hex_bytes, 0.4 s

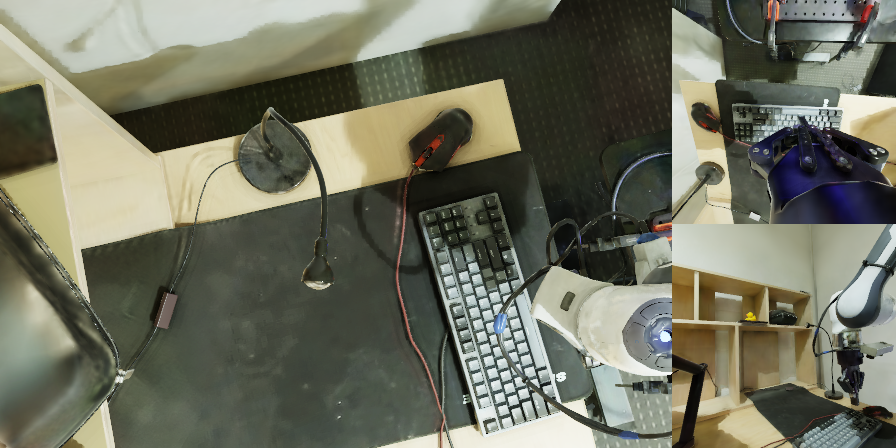R 308 1066 2, 2 100 5, 28 4 -96, 0. Camera 1231, -1 99 12, 100 1 0

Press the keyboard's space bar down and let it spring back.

7AE85DA087C37B5813FFD
